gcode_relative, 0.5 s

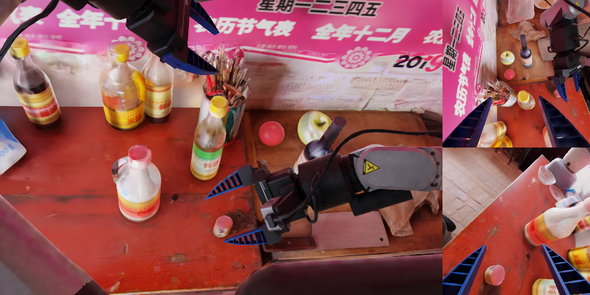R 295 74 126, -6 83 -55, 77 40 51, 84. L 466 117 378, 4 -73 -68, -98 8 -16, 69. Camera 9 218 825, 52 -19 -83, -10 -98 16

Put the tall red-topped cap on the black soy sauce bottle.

T1 G91 G1 X-18.0 Y-5.3 Z-52.8 A-35.9 B-9.3 C47.3 S83.9
T2 G91 G1 X0.0 Y0.0 Z0.0 A0.0 B0.0 C0.0 S70.0
